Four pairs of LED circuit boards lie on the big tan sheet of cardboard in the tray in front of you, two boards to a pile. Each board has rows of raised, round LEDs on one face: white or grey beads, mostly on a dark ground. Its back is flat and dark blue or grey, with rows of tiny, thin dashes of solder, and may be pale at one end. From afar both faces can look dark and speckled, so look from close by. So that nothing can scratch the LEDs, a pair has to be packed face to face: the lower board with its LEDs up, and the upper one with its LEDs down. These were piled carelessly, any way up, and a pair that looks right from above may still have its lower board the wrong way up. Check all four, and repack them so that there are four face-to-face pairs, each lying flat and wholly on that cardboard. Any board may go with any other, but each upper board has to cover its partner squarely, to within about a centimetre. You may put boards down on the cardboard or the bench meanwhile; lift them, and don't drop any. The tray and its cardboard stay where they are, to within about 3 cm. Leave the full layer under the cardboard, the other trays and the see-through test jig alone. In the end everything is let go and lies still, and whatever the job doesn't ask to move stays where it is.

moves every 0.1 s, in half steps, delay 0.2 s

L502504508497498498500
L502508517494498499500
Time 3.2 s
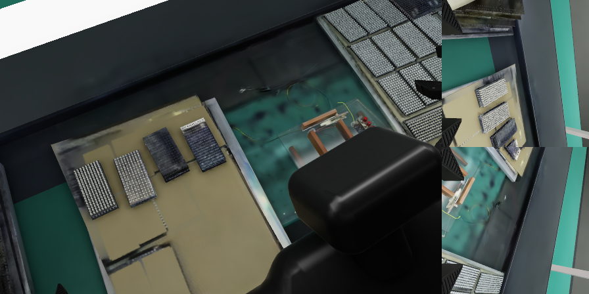C565 R607685388435560547559502580108e643696296 L416687272487559580599500517108e483690186

L505508528492498498500
L505512531490496497500
L509516544486496496495
L509520552482496494495
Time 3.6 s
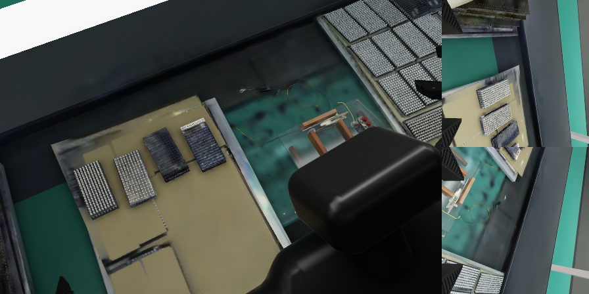C565 R607685388435560547559502580108e643696296 L416689276485563576598499520108e477688187

L513520561481496493493
L513522565481494493495
L505528563474488492494e382380497
L511532573468486491500e369354507
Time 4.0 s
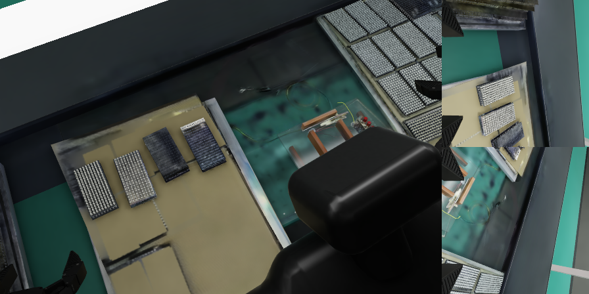C565 R607685388435560547559502580108e643696296 L418693287486571569597497523102e464683190

L517534583463484488494e362330522
L520538593461480484500e357320547
L519544594457478482494e358326578
L517552591454476480500e368346609
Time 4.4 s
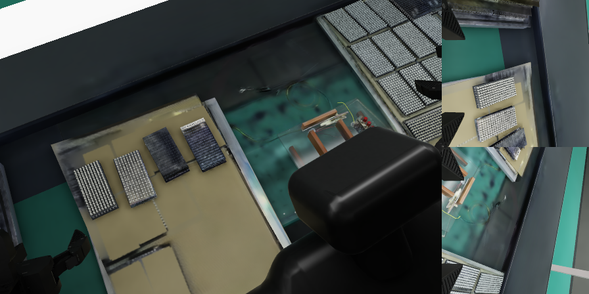C565 R607685388435560547559502580108e643696296 L419696298485578561597498526096e448665193

L514560584454476483494e388374630
L511560573460482486500e418410630
L509550561471488490494
L504536560476490493500
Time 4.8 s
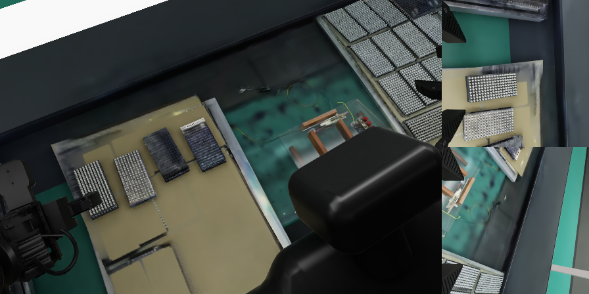C565 R607685388435560547559502580108e643696296 L422705315488592536592497539090e430643210

L507534560477492491495
L504536558477490491500e484456611
L500542544482490494500e494466591
L495542532487494499500
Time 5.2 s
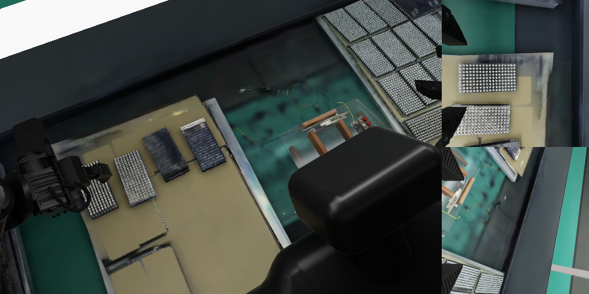C565 R607685388435560547559502580108e643696296 L424712327492598520589498546084e423635232

L499542518491496499500
L502540508
L500532500
L501524498
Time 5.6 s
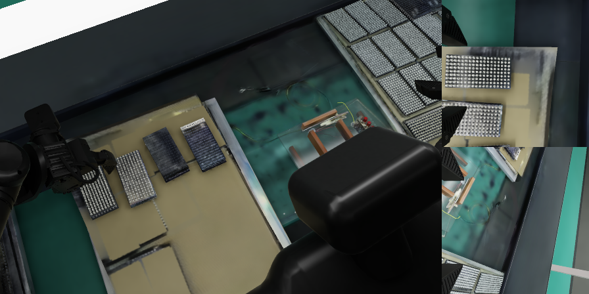C565 R607685388435560547559502580108e643696296 L424719332492599514587500549084e422632244

L500512500
L500506500
hold
hold
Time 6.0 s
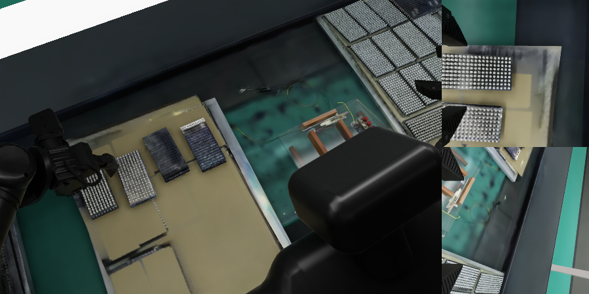C565 R607685388435560547559502580108e643696296 L424722332492599514587500549084e422633245

hold
L494520503498502499500
L487538506
L485556505498504499500
L485564505
L492558502
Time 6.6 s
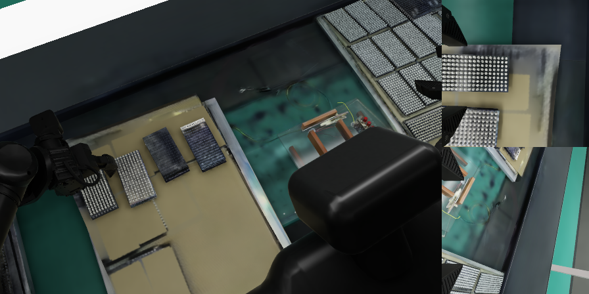C565 R607685388435560547559502580108e643696296 L422728334493599514588500547084e422635247

L497548498498502499500
L502530497500502500490
L501514498499500502490
L501506498500500500473
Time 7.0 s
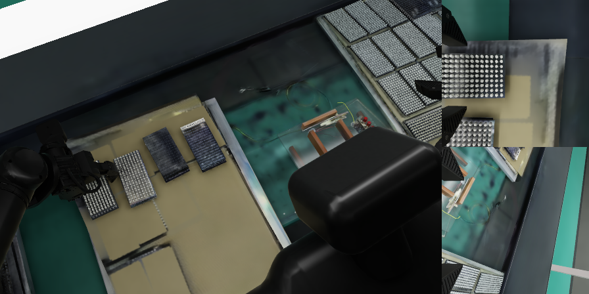C565 R607685388435560547559502580108e643696296 L421738335493599514589500546082e423637250

L501502498500500500478
L499500497500500500485
L499500497498500499488
L499500497498500499488
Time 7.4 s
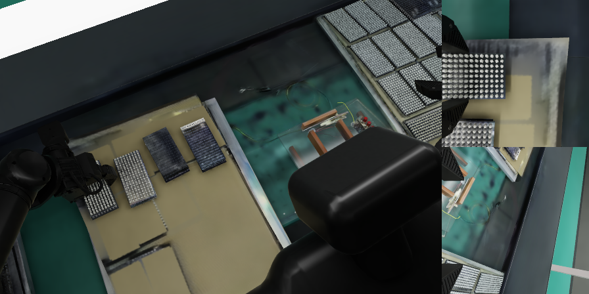C565 R607685388435560547559502580108e643696296 L421738334493599514589500546067e423638251

L500500500500500500488
L500480500
L501458498
L530438492
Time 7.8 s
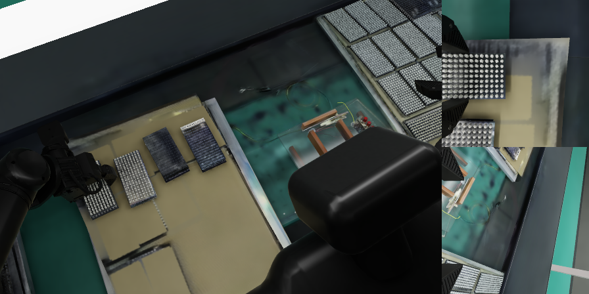C565 R607685388435560547559502580108e643696296 L421738334493599513589500546067e422637249

L560430484
L598458474
L618484467
L634498455
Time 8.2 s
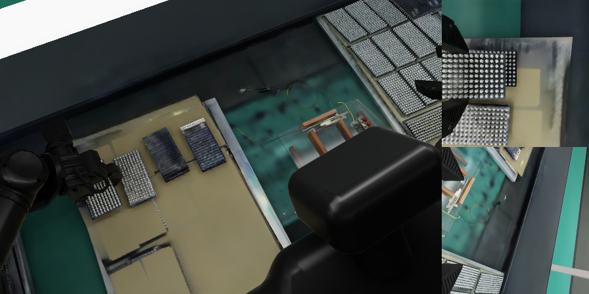C565 R607685388435560547559502580108e643696296 L431727330492599513588501547067e422636243

L634500452499500497490
L635502451
L635502451
L606528460
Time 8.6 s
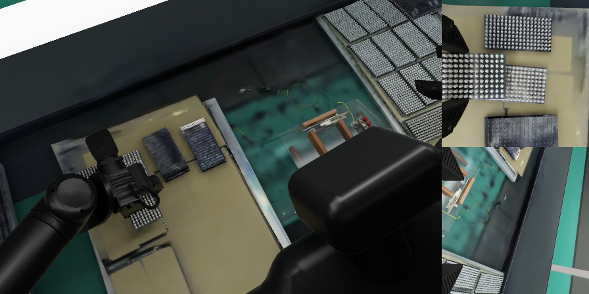C565 R607685388435560547559502580108e643696296 L457727321492599513588501548067e422638239

L580556470
L542562480
L519554488
L501530498
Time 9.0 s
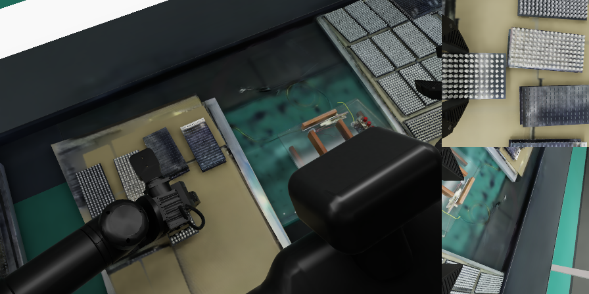C565 R607685388435560547559502580108e643696296 L474735315493599513588500547067e422641242

L501510498
hold
hold
hold
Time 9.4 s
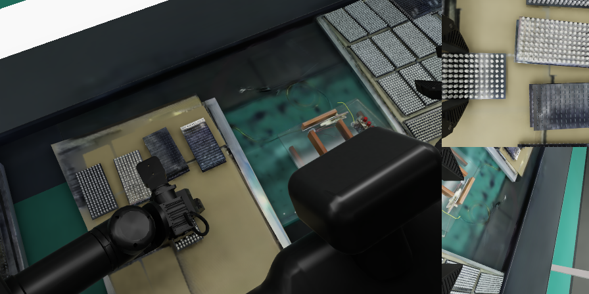C565 R607685388435560547559502580108e643696296 L474739315493599513588500547067e422644244

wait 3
L501512503
L501522503
L499522497
L499514497
L499506497499500502514
L501504498500500500514
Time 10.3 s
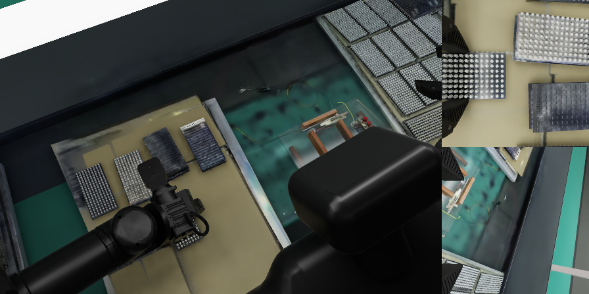C565 R607685388435560547559502580108e643696296 L474742315493599513588500547068e422644245

L501502498500500500512
L499502497500500500505
L499502497
L500502496
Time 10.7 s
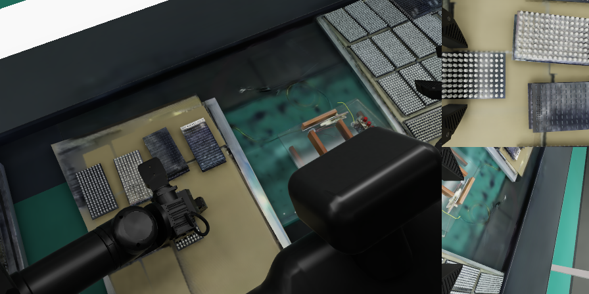C565 R607685388435560547559502580108e643696296 L474742315493599514588500547081e422645245

hold
hold
L500480500
L500460500
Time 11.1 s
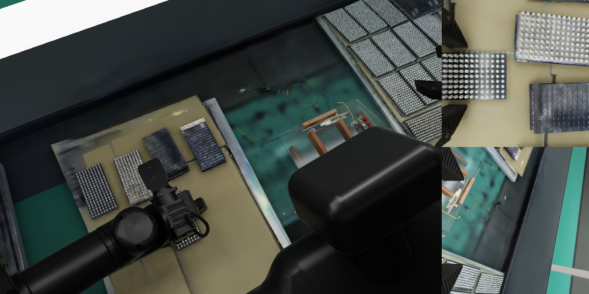C565 R607685388435560547559502580108e643696296 L474742315493599513588500547081e422644245

L494432527
L487418546
L475444592503498502500
L467478622
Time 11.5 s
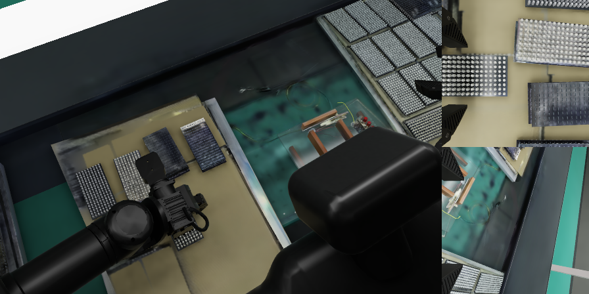C565 R607685388435560547559502580108e643696296 L473731317494599512588500547081e423641248

L463494633502496504500
L461496632503494502500
L466498619
L468500608
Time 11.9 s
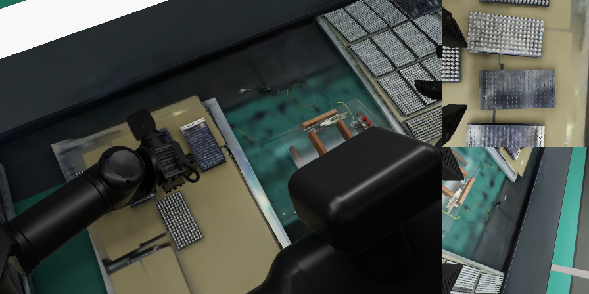C565 R607685388435560547559502580108e643696296 L467729342493599513587500549081e426636263

L476498581499496502500
L483498557
L490500529
L497500510
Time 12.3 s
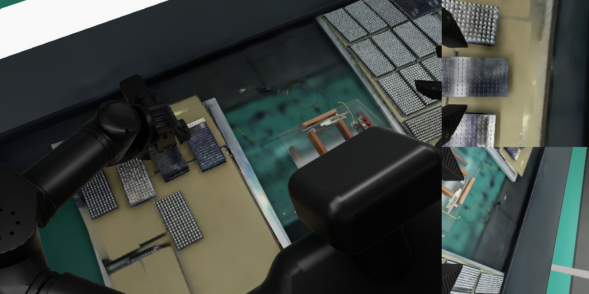C565 R607685388435560547559502580108e643696296 L462729359492599512586501550081e430635275

hold
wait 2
L506508494
L508516486501502498500
L506530485
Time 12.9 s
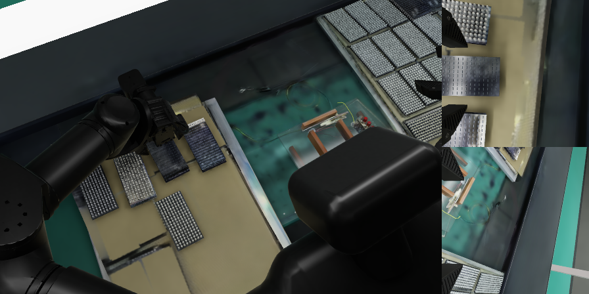C565 R607685388435560547559502580108e643696296 L462729360492599513586501551081e431636277

L502540489500502500500
L502538492
L502530497
L500518500500500500493
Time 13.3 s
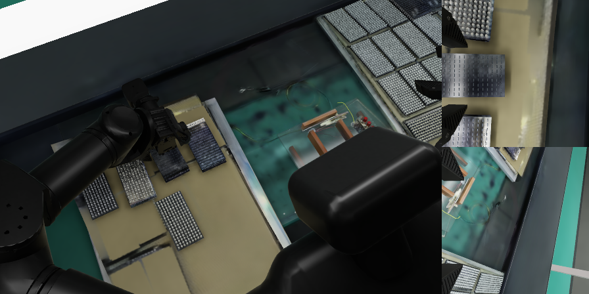C565 R607685388435560547559502580108e643696296 L463736358493599513587500549081e431638277

L498512499499500502493
L497506501499500502476
L499502502500500500479
L497500501500500500485
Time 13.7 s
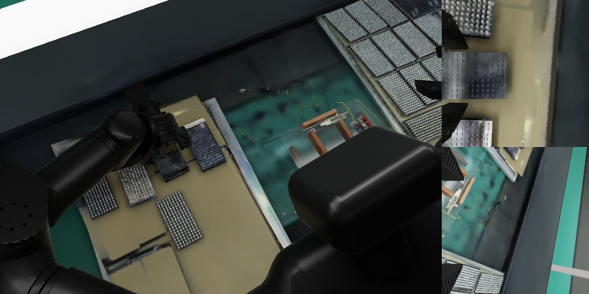C565 R607685388435560547559502580108e643696296 L463738358493599513587500549071e431639277

L500500500500500500488
L500500500500500500488
L500500500500500500488
L500480500
L500460500
L505438475
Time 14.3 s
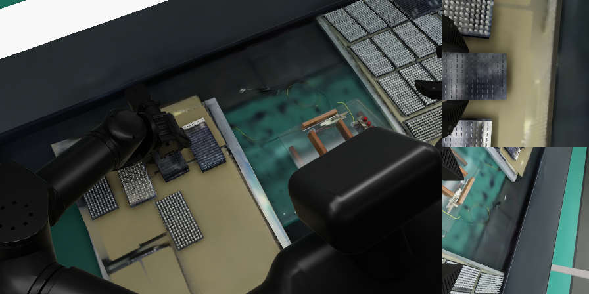C565 R607685388435560547559502580108e643696296 L464738357493599512587500549068e430638276

L512430447
L524456410
L532482389503504499490
L537498371
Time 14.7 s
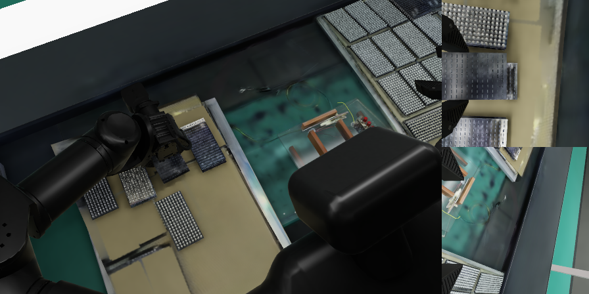C565 R607685388435560547559502580108e643696296 L465727347492599513587500550068e427636266

L537498371
L534514388
L530528404500504500490
L519540439
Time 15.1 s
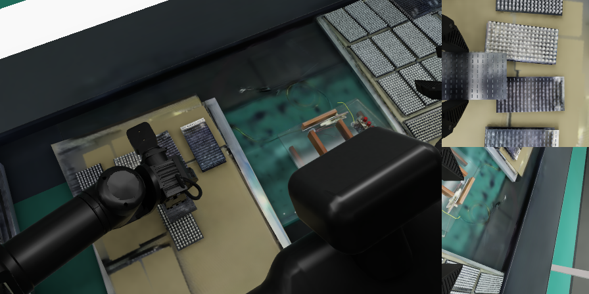C565 R607685388435560547559502580108e643696296 L471727323493599514588500548068e422638249

L512544472
L502526492
L502510497
hold
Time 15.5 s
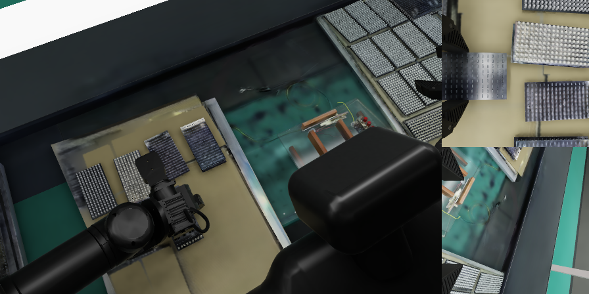C565 R607685388435560547559502580108e643696296 L474735314493599513588500547068e422642243

hold
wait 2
R485502494496498502500 L499512502
R470506487492496507500 L499522502
R451508481487492511500 L500520496
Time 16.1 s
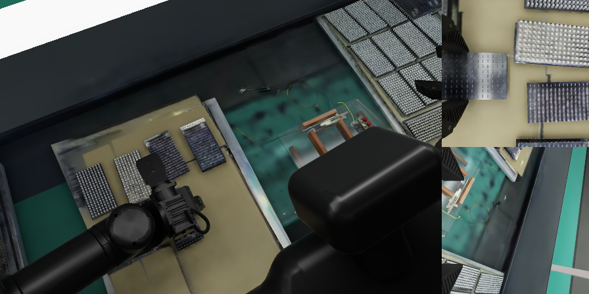C565 R606686388435560546560503580108e644696297 L474736315493599514588500547068e422642243

R441510478484490512500e515488513 L500512496
R425512473480488514500e513490521 L500506500498500499514
R421516468478488515500 L500502500500500500514
R409514466476486518500 L500482500500500500511
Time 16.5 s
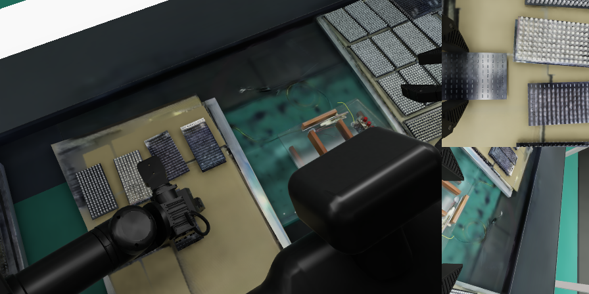C565 R594688383427558535554518582108e645695299 L474738315493599513588500547069e422643244

R404514466475486520500 L501464498500500500505
R409514466471490518495e550454517 L491448532
R394514455465488521495e537466528 L486444557
R378512443462484526495e513486538 L473466595503498502500
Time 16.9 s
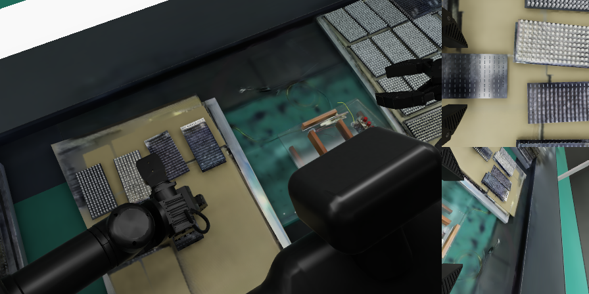C565 R579692378418554521544534583107e647693303 L474733316494599512588500547080e422641246

R369514438458482529500e496502539 L466492614
R373514443461482528500e487508534 L463502620
R393516454467482525500 L466504619499496502500
R405518461472484521500 L468506608
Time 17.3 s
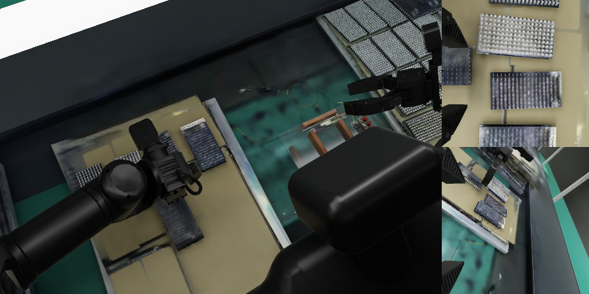C565 R557694369409542501528559576103e648692308 L469729337493599513588500547080e425637259

R405516464472486521500e495500520 L471506599
R405516461472486521500e501496522 L476504569
R410528455472484516500 L484502548
R408522456471484518495 L491502523
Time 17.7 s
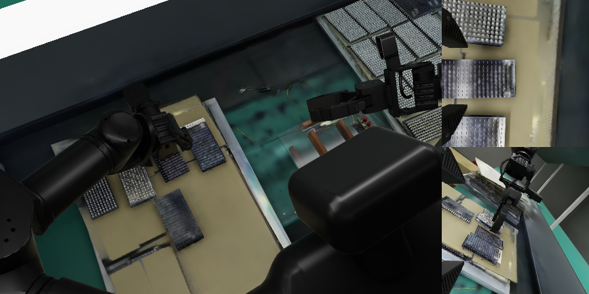C565 R537697362405526485511576564103e644695313 L464730356492599513587500548080e429635274

R406514462472486521495 L499500506
R408514463475486520494e449528521
R410514464475486520500e444528521
R426512469479488516500
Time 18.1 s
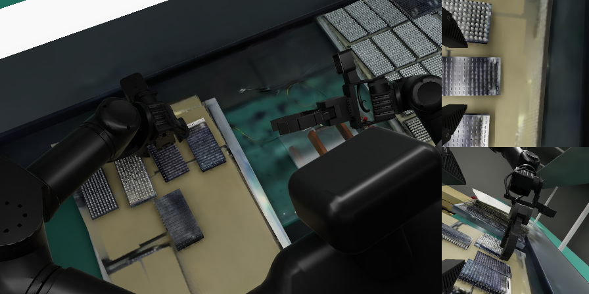C565 R519701354404509472494587549098e636699317 L462731359492599513587501549080e431635277

R438508476483492513500
R452504484487494511500
R461506484488494509500
R477502491493496505500 Le498510496
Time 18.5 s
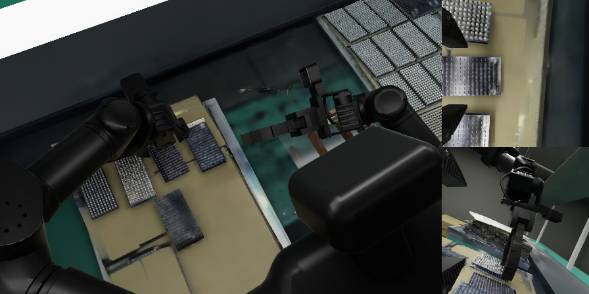C565 R506704349406495466482591536096e627704319 L462731359492599513587500549080e431636277

R490500497 Le498510496
hold
hold
hold
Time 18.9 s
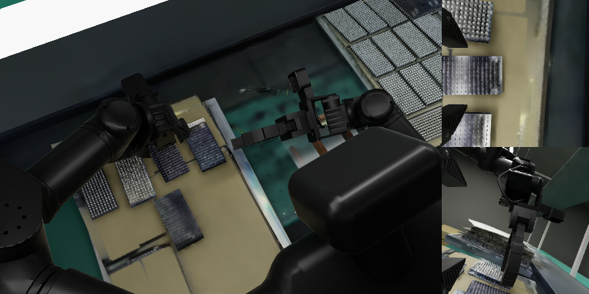C565 R503704348407492464480592533096e624705320 L463731359493599513587500549080e431637277

L497512501
L497526501
L500540500
L501546498
L502542497
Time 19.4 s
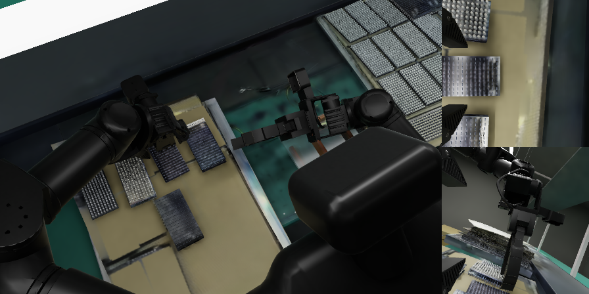C565 R503704348407492464479592533096e624705320 L462735360492599513587500549080e431638277

L502534497
L501522498500498500493
L501514498500498500493
L503508499500500500476
